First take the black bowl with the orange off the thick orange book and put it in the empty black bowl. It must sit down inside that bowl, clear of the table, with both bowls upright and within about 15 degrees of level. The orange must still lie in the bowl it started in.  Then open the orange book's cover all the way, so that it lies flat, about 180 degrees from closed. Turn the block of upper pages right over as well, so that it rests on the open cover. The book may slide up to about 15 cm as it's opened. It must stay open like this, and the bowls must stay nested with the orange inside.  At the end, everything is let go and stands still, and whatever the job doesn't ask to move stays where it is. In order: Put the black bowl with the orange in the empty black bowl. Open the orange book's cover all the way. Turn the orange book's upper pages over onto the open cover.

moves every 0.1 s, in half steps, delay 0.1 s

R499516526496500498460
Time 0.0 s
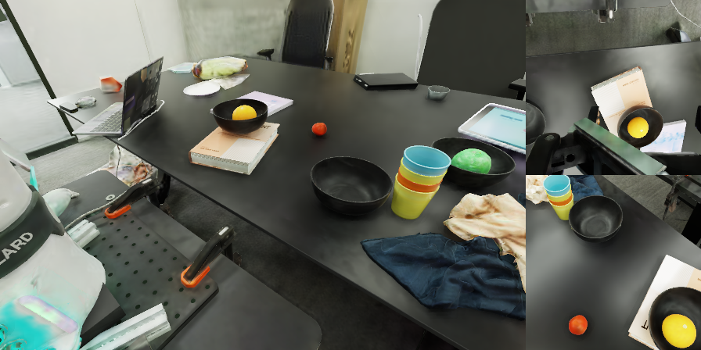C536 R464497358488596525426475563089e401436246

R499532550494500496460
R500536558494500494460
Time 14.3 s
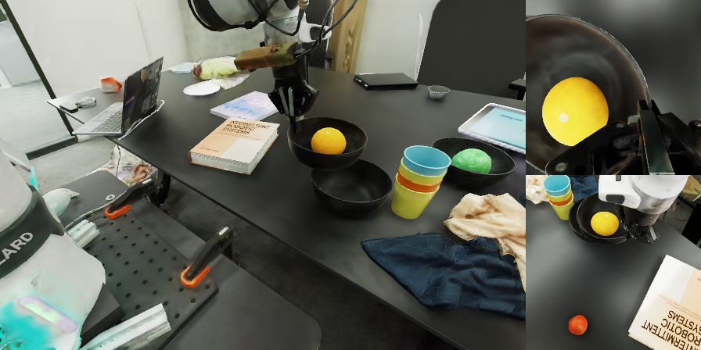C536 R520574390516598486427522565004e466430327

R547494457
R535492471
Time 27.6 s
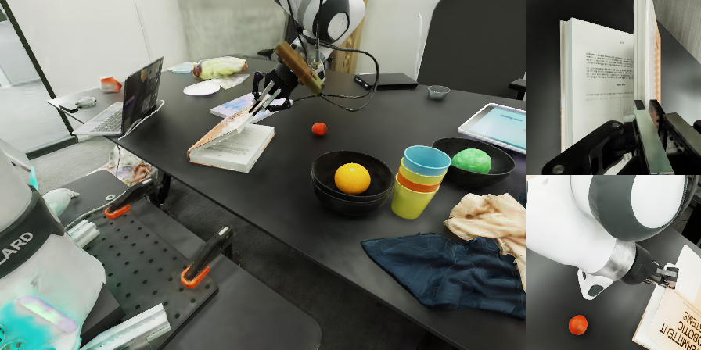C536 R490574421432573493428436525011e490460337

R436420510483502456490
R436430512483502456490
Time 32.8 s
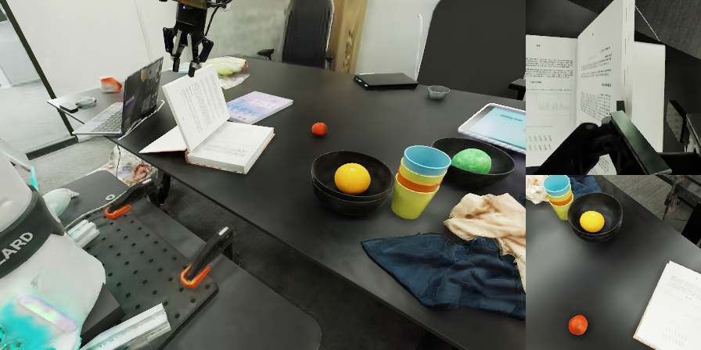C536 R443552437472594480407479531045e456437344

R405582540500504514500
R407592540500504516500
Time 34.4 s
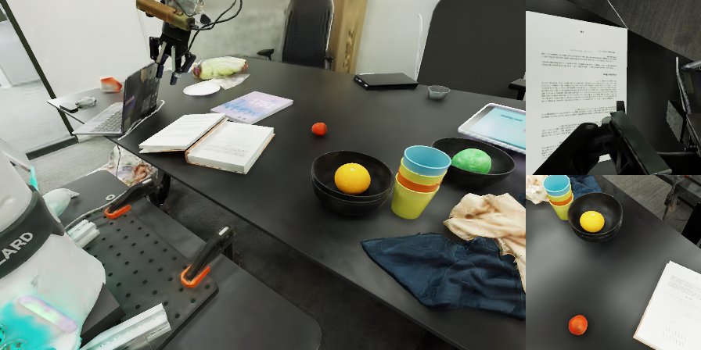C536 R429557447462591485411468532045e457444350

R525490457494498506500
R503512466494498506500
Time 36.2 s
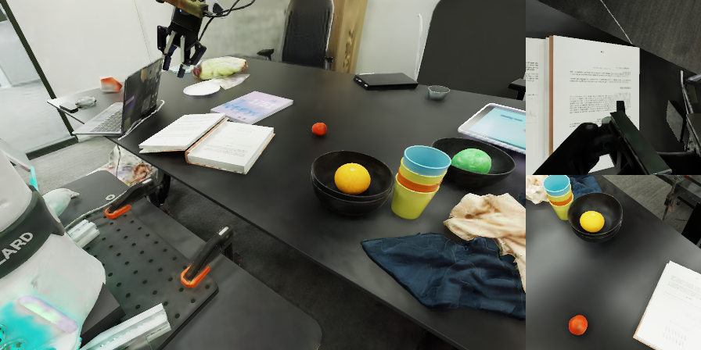C536 R437552439459590482412466532045e459439345

R500500508
R500498506
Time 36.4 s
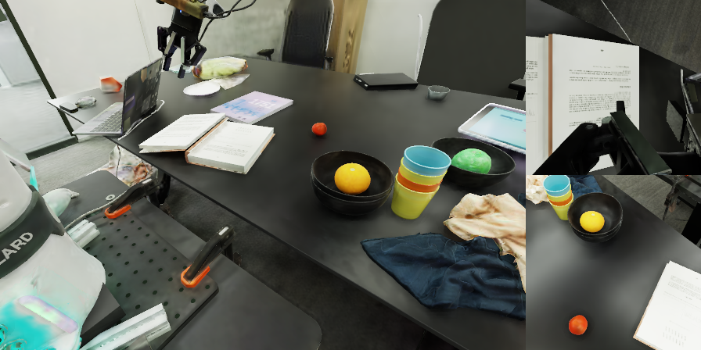C536 R437552439459590482412466532045e459439345

R500498506
R500498504
hold
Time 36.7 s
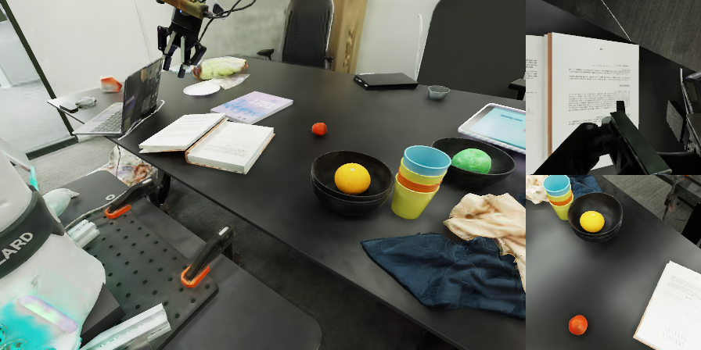C536 R437552440459590483412466532045e459439345

hold
hold
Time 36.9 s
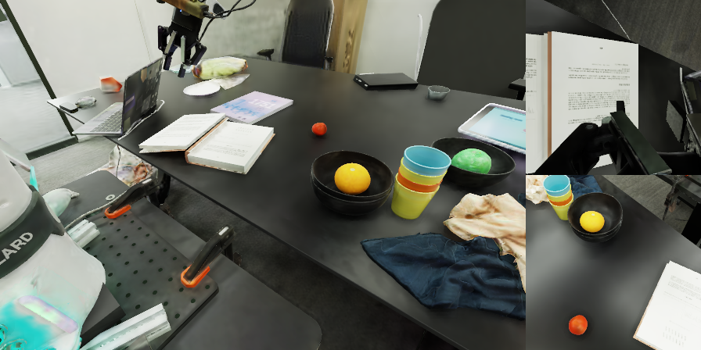C536 R437552440459590483412466532045e459440345

hold
hold
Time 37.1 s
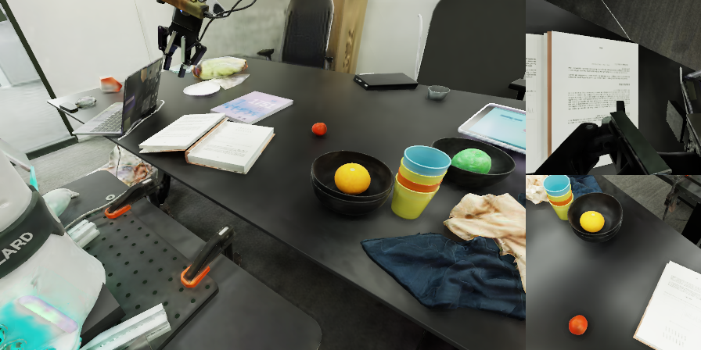C536 R437552440459590483412466532045e459440345

hold
hold
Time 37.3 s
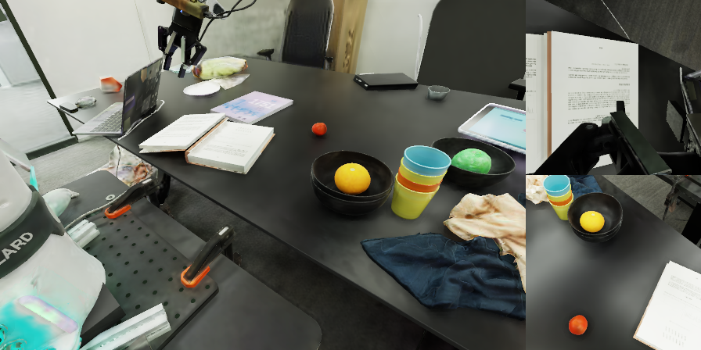C536 R437552440459590483412466532045e459440345

hold
hold
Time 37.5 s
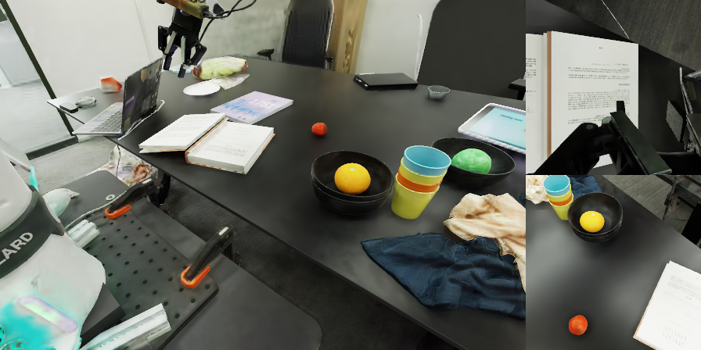C536 R437552440459590483412466532045e459440345

hold
hold
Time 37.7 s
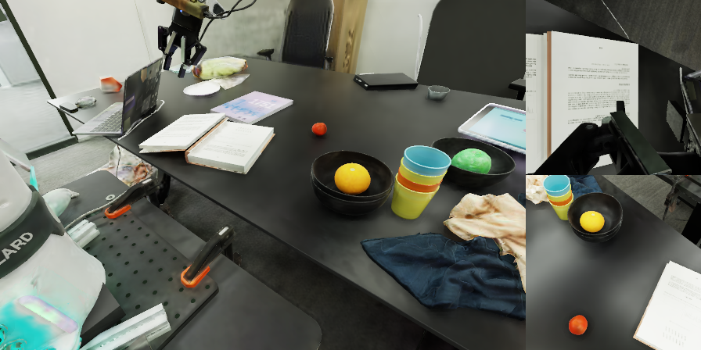C536 R437552440459590483412466532045e459440345

hold
hold
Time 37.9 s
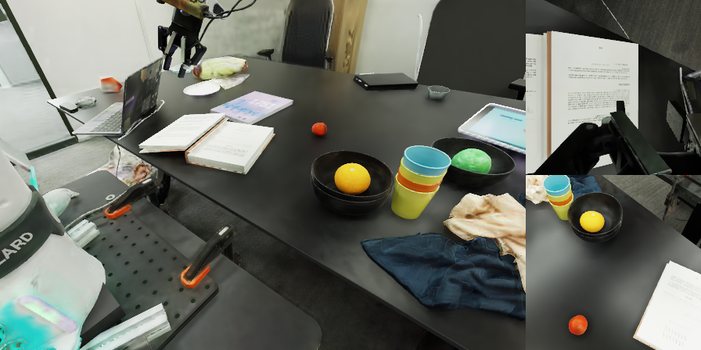C536 R437552440459590483412466532045e459440345

done
